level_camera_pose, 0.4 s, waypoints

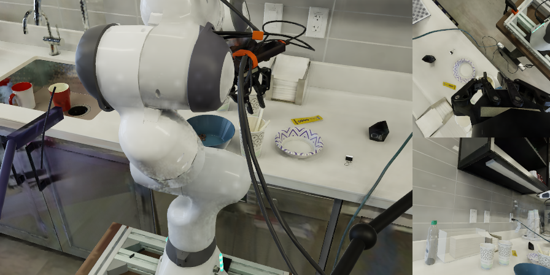R 130 571 935, 31 94 -11, -86 23 -45, 35. Camera 790, 0 58 81, 100 1 0
R533643484531594489414523455035

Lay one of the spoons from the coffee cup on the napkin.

R537646495541590486449510414036
